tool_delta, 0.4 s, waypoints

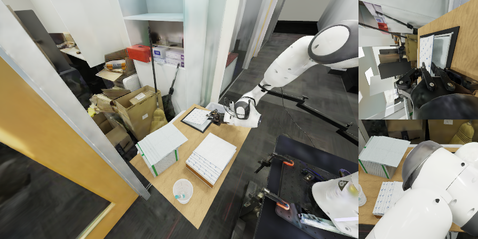R 187 658 683, -70 42 58, 33 91 -27, 26. Camera 753, -4 70 71, 100 5 0

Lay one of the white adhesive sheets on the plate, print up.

R496512478500499500515
